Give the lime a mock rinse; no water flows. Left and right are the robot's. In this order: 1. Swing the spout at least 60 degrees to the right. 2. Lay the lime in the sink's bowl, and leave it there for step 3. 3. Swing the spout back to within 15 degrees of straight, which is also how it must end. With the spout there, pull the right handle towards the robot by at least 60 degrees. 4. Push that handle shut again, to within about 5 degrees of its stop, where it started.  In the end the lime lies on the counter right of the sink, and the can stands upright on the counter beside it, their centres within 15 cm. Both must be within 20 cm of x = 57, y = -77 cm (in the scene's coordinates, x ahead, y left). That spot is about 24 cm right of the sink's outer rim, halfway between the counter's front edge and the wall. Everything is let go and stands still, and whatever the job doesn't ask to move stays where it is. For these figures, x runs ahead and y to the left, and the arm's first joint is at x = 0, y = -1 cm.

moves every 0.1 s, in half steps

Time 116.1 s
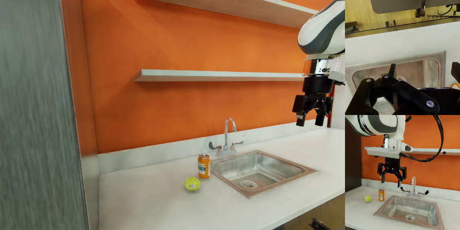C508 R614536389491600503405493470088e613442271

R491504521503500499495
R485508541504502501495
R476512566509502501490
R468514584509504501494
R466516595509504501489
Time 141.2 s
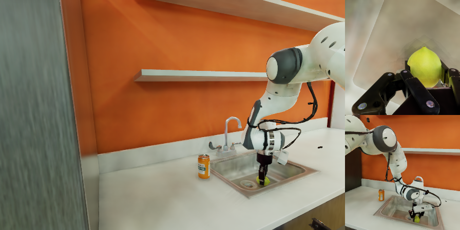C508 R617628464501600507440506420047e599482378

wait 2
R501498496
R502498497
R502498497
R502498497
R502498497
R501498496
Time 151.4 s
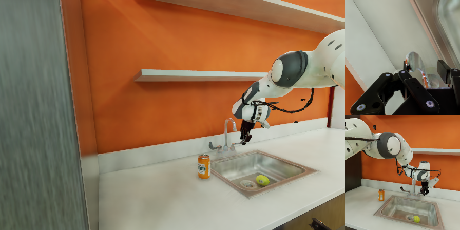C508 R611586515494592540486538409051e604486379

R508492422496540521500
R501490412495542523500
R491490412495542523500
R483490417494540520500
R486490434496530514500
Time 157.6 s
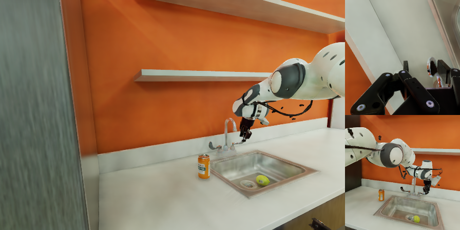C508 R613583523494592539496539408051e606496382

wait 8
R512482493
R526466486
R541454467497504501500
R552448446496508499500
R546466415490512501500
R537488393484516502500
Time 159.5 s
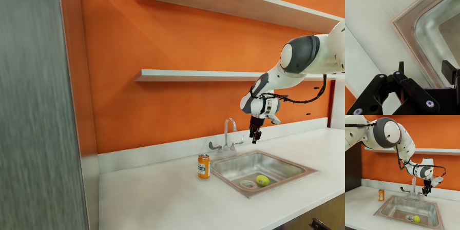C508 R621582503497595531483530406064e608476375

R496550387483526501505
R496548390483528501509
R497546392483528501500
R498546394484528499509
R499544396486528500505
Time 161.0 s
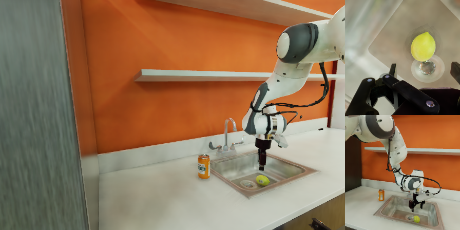C508 R616608466501599510459510409087e602469371

R512512472498510499500
R512512474498510499500
R513512477501510498500
R513514477501510498500
R513514480500510500500
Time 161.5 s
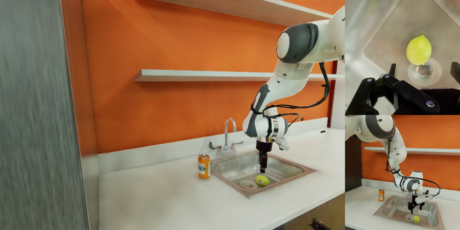C508 R616611464501599510458510410087e602469371

R512510482498510499500
R513506487498510499500
R513504492500510500500
R513504492500510500500
R513504492500508500500
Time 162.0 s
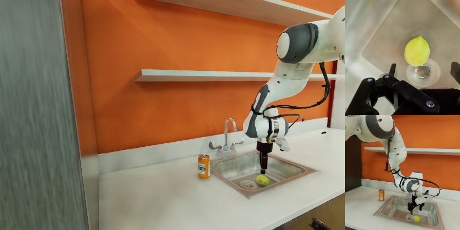C508 R616611463500599510457509410087e602469371

R513504492499506497500
R509502494
hold
hold
hold
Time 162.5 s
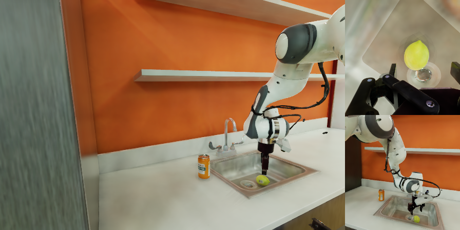C508 R617612462502599510455510411087e602469371

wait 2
R502516501
R499532504
R500550507
R500562512
R499560516
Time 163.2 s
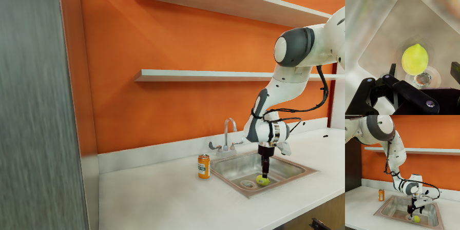C508 R618617461503600509455510411087e601472372

R498556521
R498546525
R495538526
R495534526
R496526524
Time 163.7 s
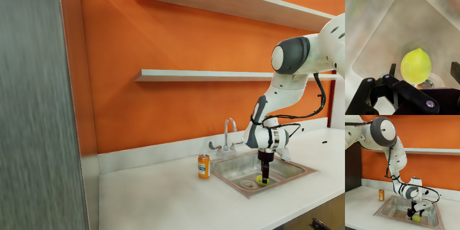C508 R618623461503600509455510411087e601476375

R495526523
R496526521
R496530521
R496526521
R496522521
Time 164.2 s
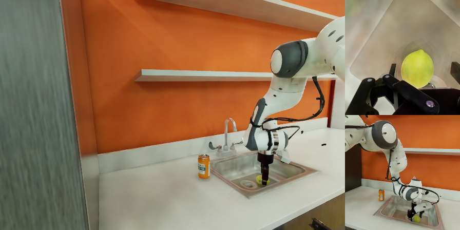C508 R618626462503600509455510411087e601479377

R497516519
R497512519
R495510518
R495510518
R497510515
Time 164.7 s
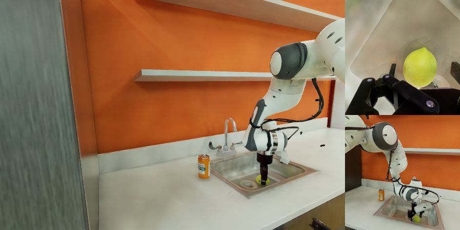C508 R617627463503599510455510411087e602480377

R499510509
R502506504
hold
hold
R498496496
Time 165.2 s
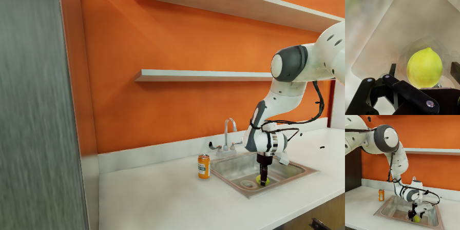C508 R617628465502599510454510412087e603482378

R498496496
R499496494
R501496496
R501496496
R501496496
R501496496
R501496496500500500460
R501496496500500500460
R501496496500500500460
R501496496500500500460
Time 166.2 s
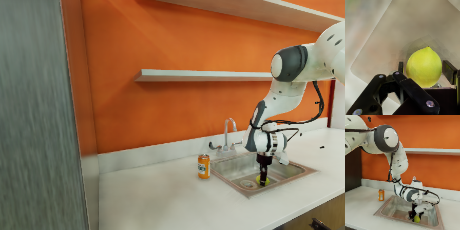C508 R617628464502599510454510412061e603482378

R501496496500500500460
R501496496500500500460
R501498496500500500460
R501500496500500500460
R501498496500500500460
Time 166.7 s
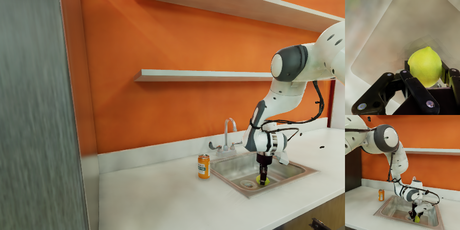C508 R617628464502599510454510412048e603482378

R501498496
hold
hold
hold
R505476503502504501490
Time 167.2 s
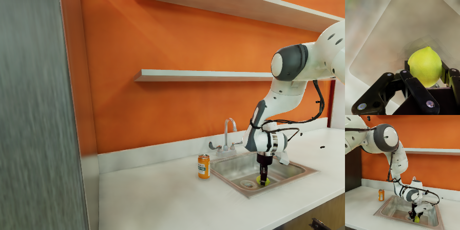C508 R617628464502600510454509412048e603480377

R510456507502510501490
R522420510504520501490
R531392511506530502490
R541376510505536503490
R547370512505538503490
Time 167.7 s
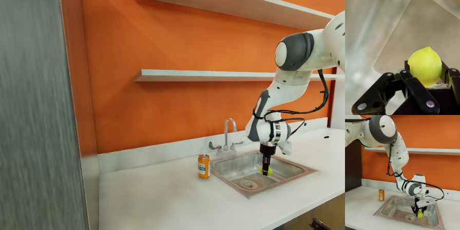C508 R623613467503599514444513418048e603473373

R554374512505538503490
R558382514505540503490
R563400517505540503490
R569416522505540503490
R574438530505538503490
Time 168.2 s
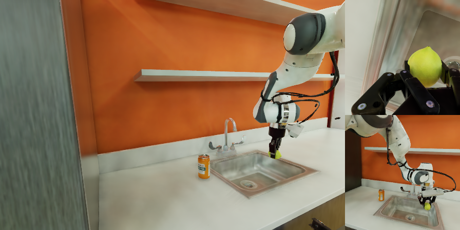C508 R637592470505598517427515433048e605463366

R578456537505536503490
R558476536504526505490
R561490542504524505490
R566498548505526503490
R576506555505528503490
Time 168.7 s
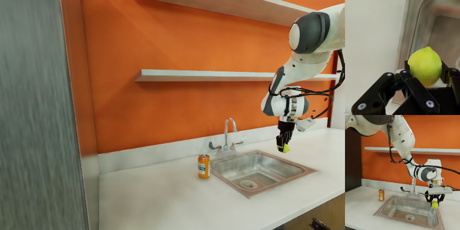C508 R650585472506598519418516445048e609463365

R586514559504528501490
R588520563504528501490
R590524564504528501490
R589524566506528502490
R587524567506526502490
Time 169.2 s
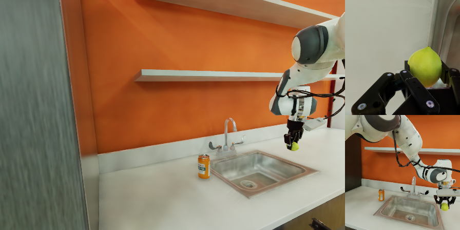C508 R666585477509598520410516459048e614469369

R587522567506526502490
R589522568505526503490
R589524568506526502490
R589526568506526502490
R583536567504522501490
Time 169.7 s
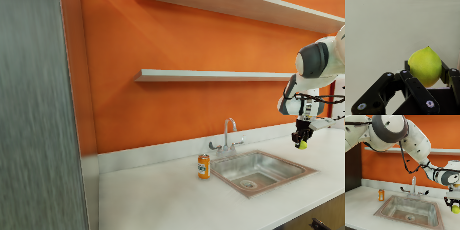C508 R683586483510597522405516473048e621479373

R572544562504518501490
R555544558503514499490
R538550551503510499490
R524550547503506499490
R516550542
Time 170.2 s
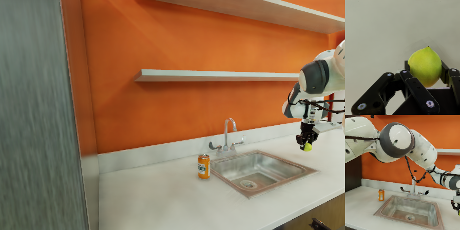C508 R692591487512597522404516479048e626490376

R509546537
R507538533
R502534530
R498532528
R497532527
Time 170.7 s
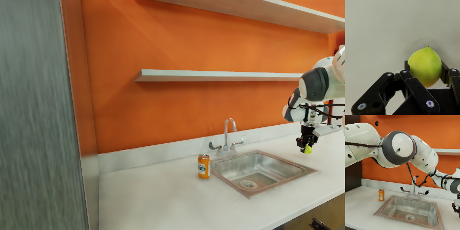C508 R694595488512597522404517479048e627495377

R496534524
R496532524
R496526524
R495522526
R493518524
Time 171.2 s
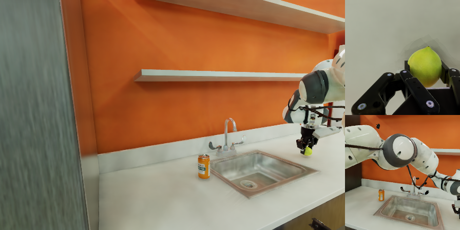C508 R694598488512597522404517479048e628497377

R493516524
R493516522
R493518522
R495514523
R497504522
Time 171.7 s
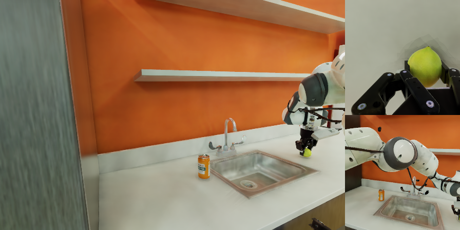C508 R694600489512597521403516480048e628500378

R498498521
R498498513
R500498507
hold
hold
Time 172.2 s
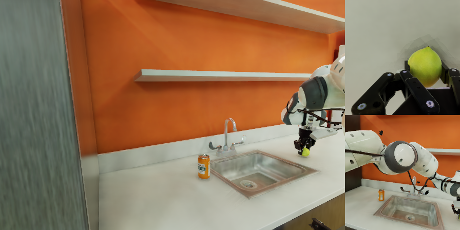C508 R694600491512597523403517480048e628502378

hold
hold
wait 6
R499498497500500500540
R499498497500500500540
R499498497500500500540
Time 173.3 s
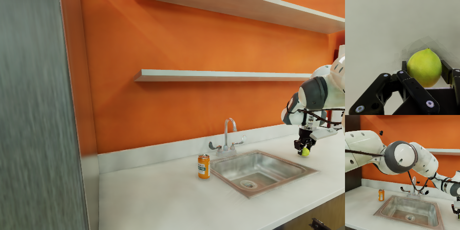C508 R694600491512597523403517481060e628502378

R499498497500500500533
R497498498500500500524
R496498499500500500516
R496498499500500500508
R497498498
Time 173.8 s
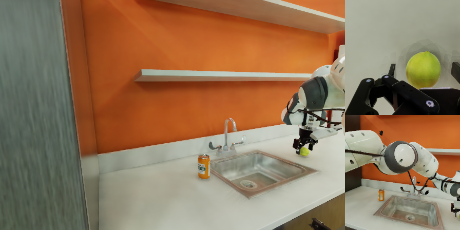C508 R694600491512597523403516481088e628502378

hold
hold
hold
hold
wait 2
R498478496
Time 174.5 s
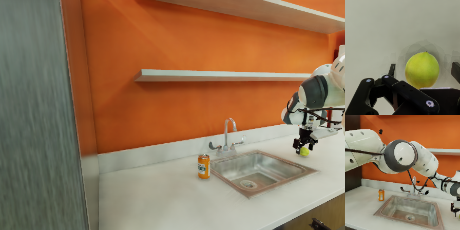C508 R693600491512597522403516481088e628500378

R496456492500500500500
R488422482
R480394472498500503500
R458400462
R438418452495498504500
